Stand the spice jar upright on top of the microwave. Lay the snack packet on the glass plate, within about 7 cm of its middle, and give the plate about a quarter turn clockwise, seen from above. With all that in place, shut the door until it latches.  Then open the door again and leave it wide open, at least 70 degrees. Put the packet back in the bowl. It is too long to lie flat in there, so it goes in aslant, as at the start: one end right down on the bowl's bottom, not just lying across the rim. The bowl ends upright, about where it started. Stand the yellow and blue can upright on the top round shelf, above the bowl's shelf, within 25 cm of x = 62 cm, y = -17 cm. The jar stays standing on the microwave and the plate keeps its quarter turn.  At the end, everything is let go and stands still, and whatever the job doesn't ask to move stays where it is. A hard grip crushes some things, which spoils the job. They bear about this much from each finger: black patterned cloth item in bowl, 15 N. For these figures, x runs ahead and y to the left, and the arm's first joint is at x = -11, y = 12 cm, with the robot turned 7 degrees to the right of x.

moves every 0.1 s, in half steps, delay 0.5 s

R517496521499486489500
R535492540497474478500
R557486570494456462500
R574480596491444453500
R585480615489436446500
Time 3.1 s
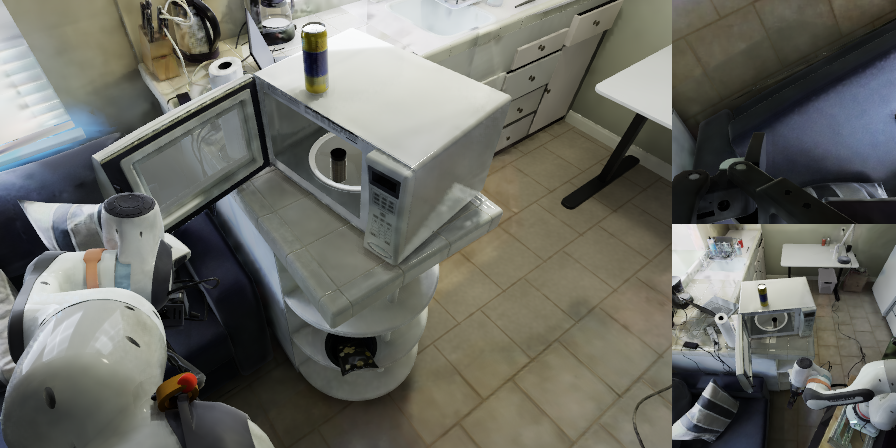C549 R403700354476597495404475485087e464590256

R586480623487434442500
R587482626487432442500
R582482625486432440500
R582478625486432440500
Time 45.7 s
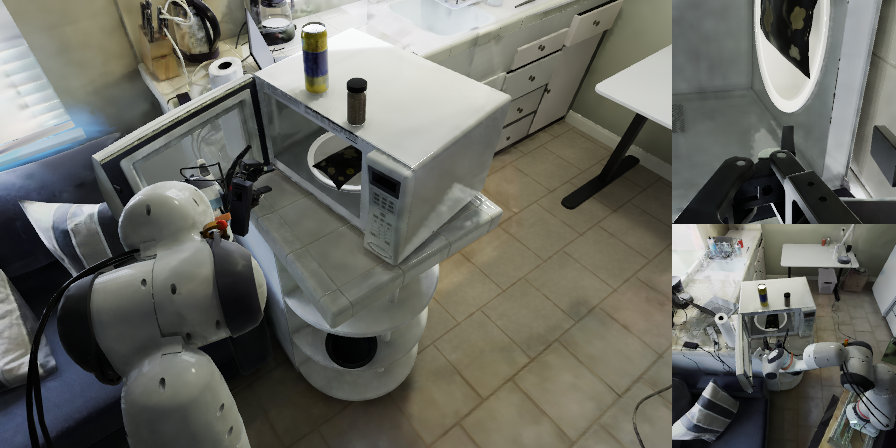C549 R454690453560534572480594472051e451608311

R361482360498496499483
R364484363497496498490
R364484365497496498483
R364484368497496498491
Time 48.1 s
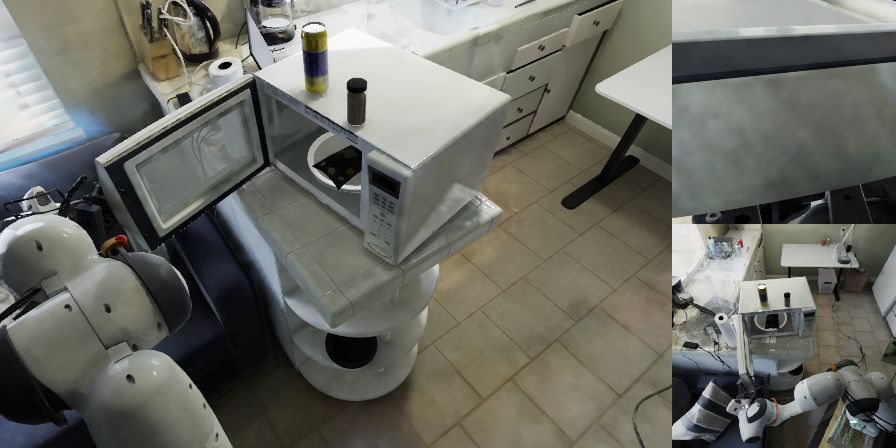C549 R377683433544534583482594471001e430613307

hold
hold
hold
hold
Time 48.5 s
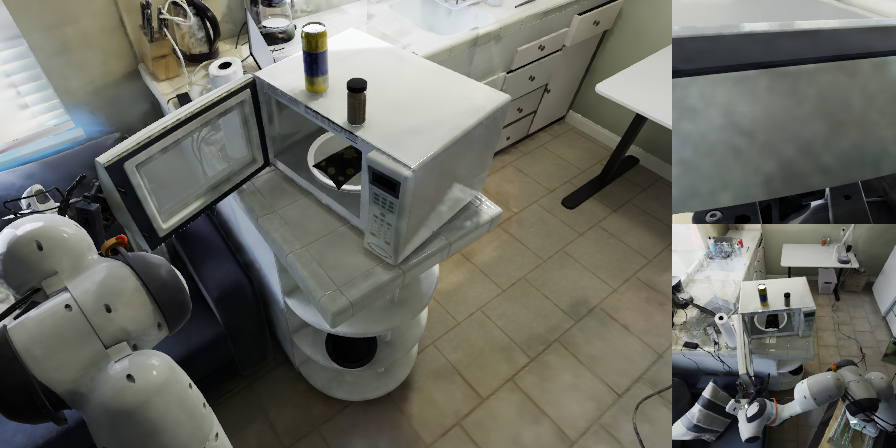C549 R377683434544534583481594472001e430613307

hold
hold
hold
hold
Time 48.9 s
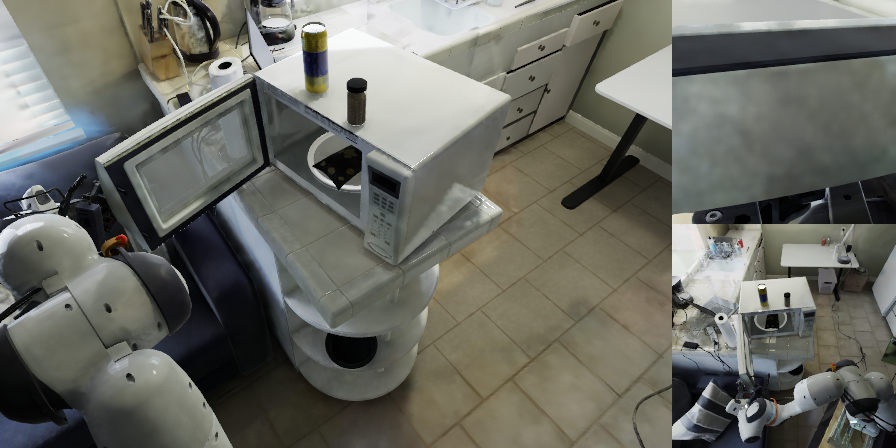C549 R376683434544534583482594471001e430613307

R514500485
R528498471
R540498455498500499500
R553496442
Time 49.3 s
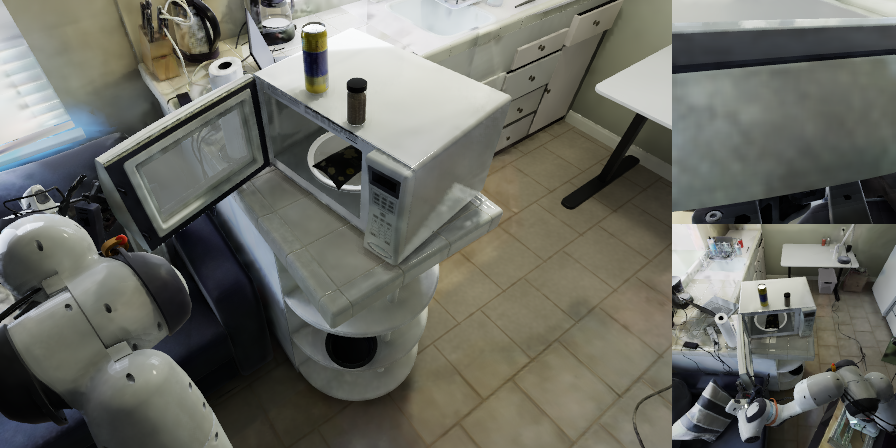C549 R376683434544534583482594471001e430613307

R562492437498500499500
R569492432
R584494426499502502500
R597496418500504503500
R628500405500506503500
R655504393501508506500
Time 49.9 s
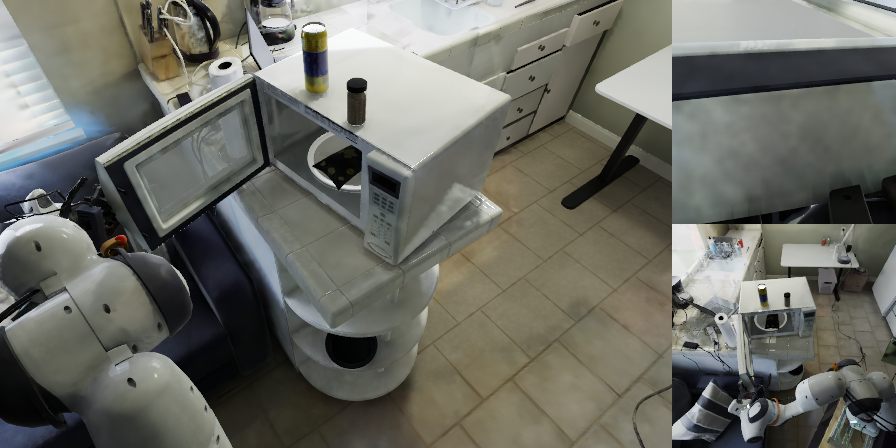C549 R379684431545534583484594470001e432611305

R679508391501508506500
R694510393501510506500
R703510403502510504500
R706510412502510504500
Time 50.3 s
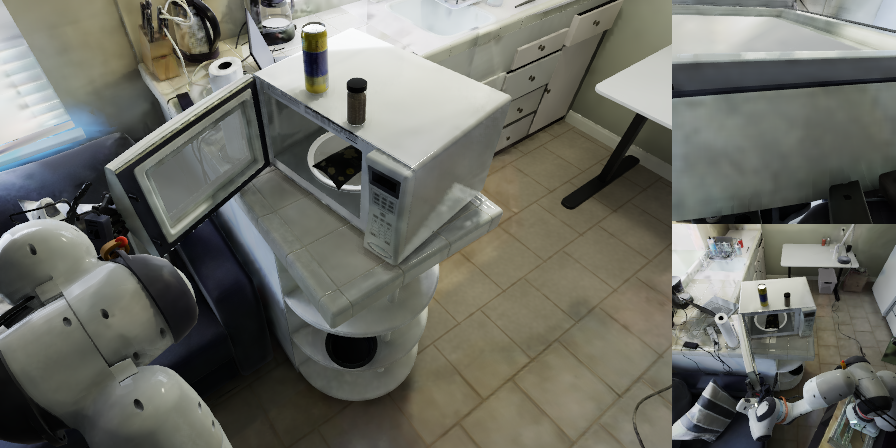C549 R387683424546534582486594469001e437605299

R706510428502508504500
R705510440502508507500
R704510454502510507500
R701510464502510507500
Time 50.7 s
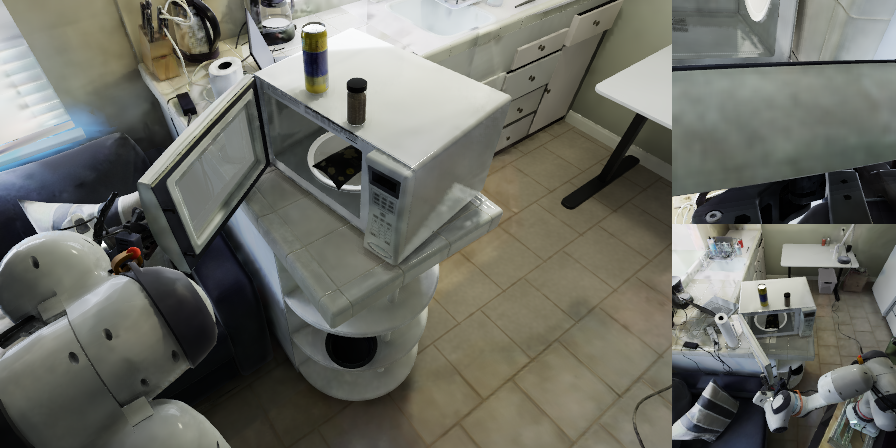C549 R409685413550534580485594469001e446597289

R696512481502510507500
R691514492502510507500
R679514505502510507500
R667516517502510507500
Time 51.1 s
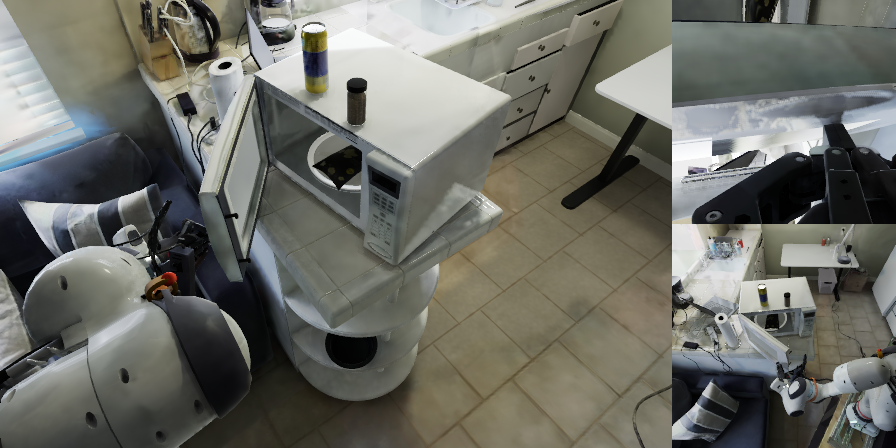C549 R437686407554534577484594470001e455592279

R647516526502508507500
R630516536502508507500
R606516543502508507500
R589518545502508507500
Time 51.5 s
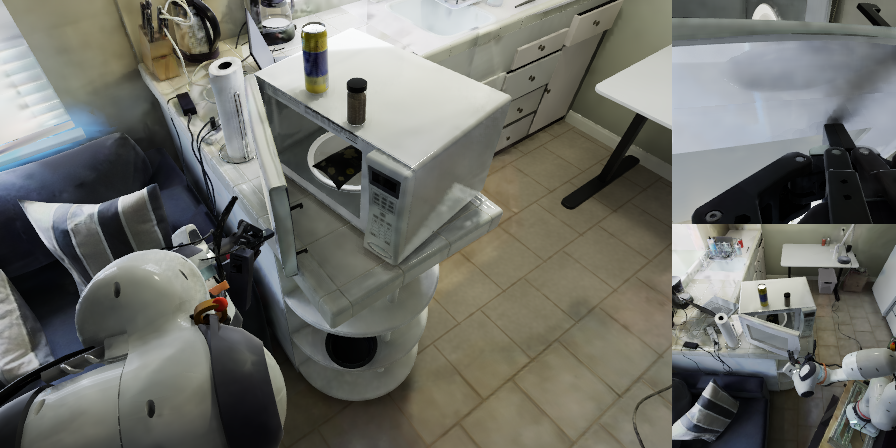C549 R465688407558534575483594471001e462591275

R568520543503506505500
R553520539503506505500
R540518534502504507500
R531514529502502507500
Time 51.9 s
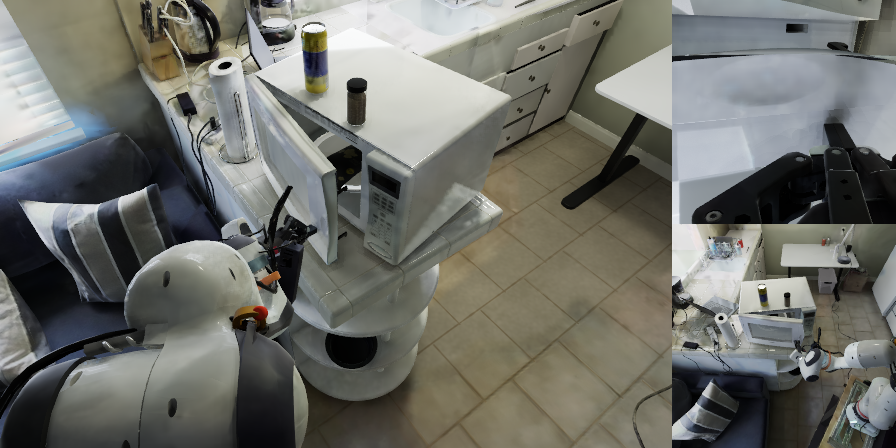C549 R488688411561534572481594472001e466591277

R526510525502502507500
R526508523503502505500
R525508520503500505500
R526508523503500505500
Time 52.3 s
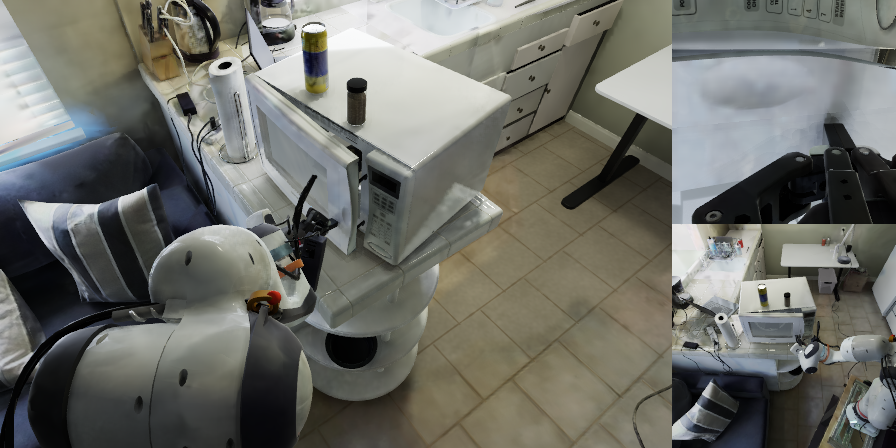C549 R499690416563533570481594473001e466592283

R529508525502500507500
R532508530502500507500
R535508533503502505500
R537508537503502505500
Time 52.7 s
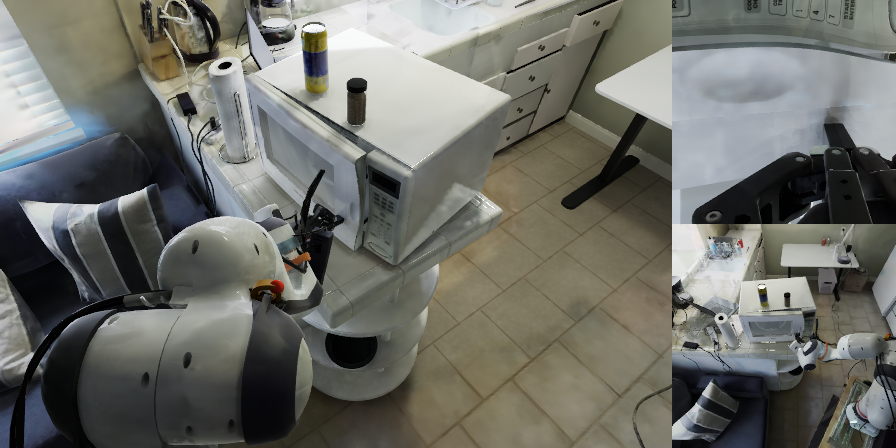C549 R502690420564534569480594472001e466593287

R539508538503502505500
R539508538503500505500
R532508533503500505500
R523508526503500505500
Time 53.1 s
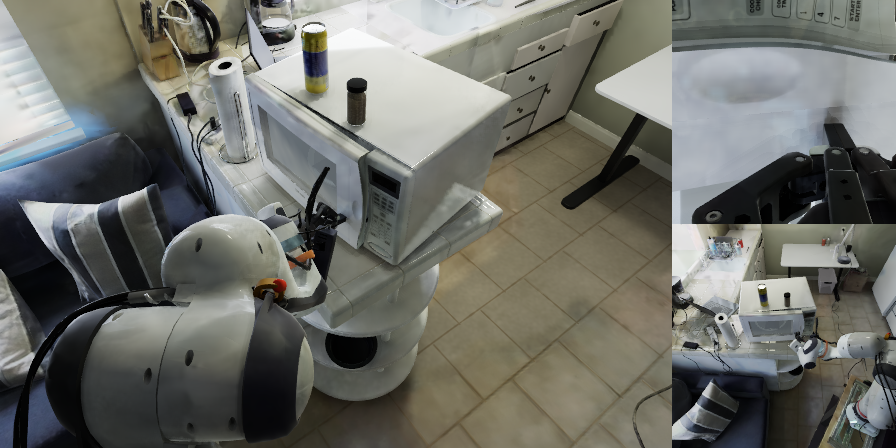C549 R503690421563534570480594472001e466593287

R500500500500500500500
R500500500
R500500497
R500498497
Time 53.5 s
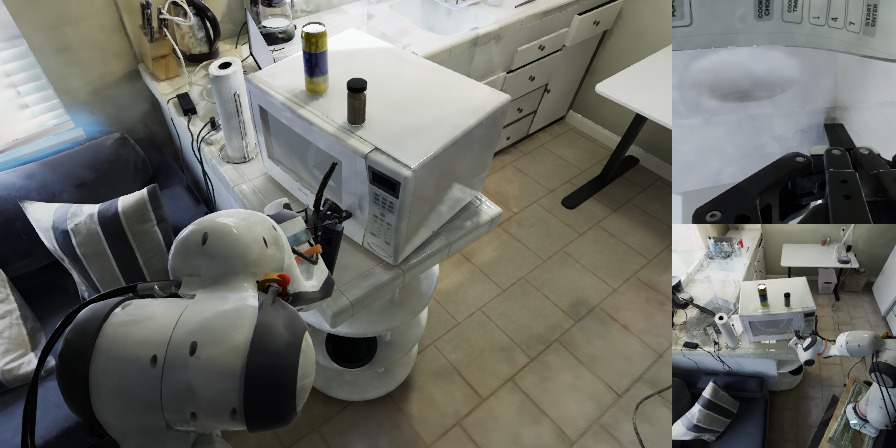C549 R506690423563535569480594472001e467594290

hold
R490512461
R482526425
R513552399499506507500
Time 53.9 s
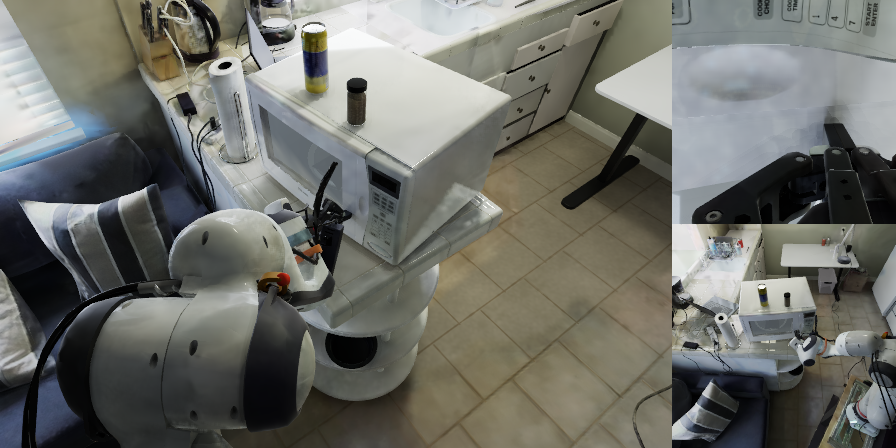C549 R506691423563535569480594471001e467594290

R550570381501512511500
R579572386502516514500
R596570397503518515500
R570544427503514512500
R537524456504508511500
R510510477504504508500
